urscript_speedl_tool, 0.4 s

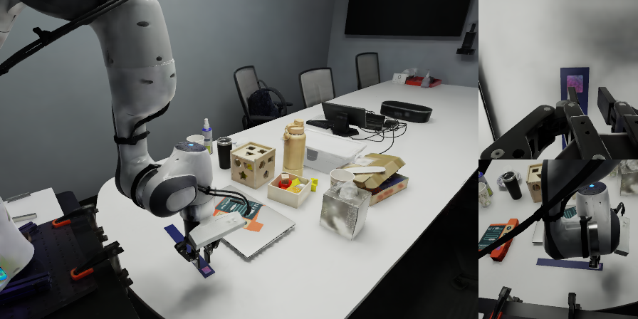R -111 586 569, 0 100 0, -81 0 -59, 27. Camera 629, -1 44 90, 100 2 0

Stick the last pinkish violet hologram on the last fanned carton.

speedl(in_tool([0.001, 0.000, 0.012, 0.00, 0.00, 0.00]), a=5)
rq_move(174)
